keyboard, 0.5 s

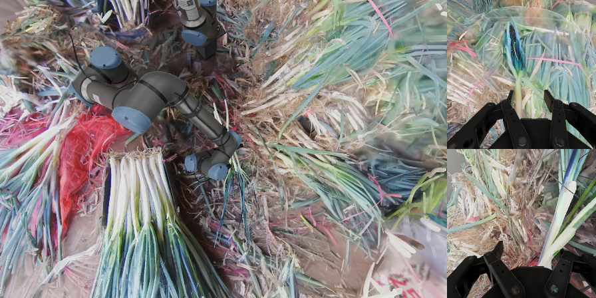R 122 1235 289, 73 58 35, -52 81 -27, 88. L 461 753 835, 58 68 46, 62 0 -79, 61. Camera 1342, 4 97 23, 100 -4 0

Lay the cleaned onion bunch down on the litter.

R> d1 f5 j2 L> a2 r4 s1 x1
